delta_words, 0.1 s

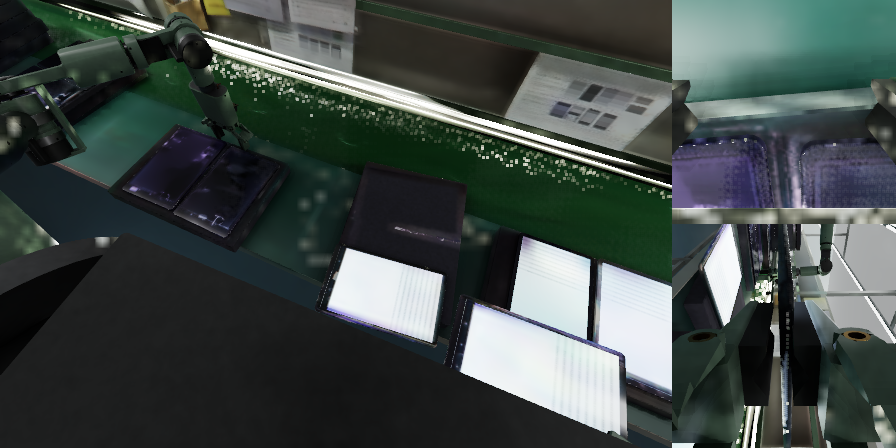R 382 541 -42, -75 1 66, 0 -100 1, 8. L -300 678 668, 2 100 6, 87 1 -48, 75. Base. Head 23 60. Camera 710, -1 86 50, 100 1 0

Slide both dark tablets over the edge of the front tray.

R close 8 L left 5 down 1 near 8 ccw 1 B500500499
